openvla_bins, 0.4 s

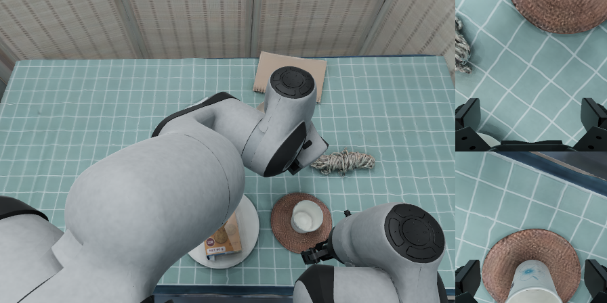R 217 202 693, -1 33 95, -94 32 -12, 85. L 134 18 807, 10 39 92, -80 58 -15, 85. Camera 855, -3 -40 -92

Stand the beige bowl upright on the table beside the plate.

128 127 128 127 128 128 255 111 93 137 140 117 83 125
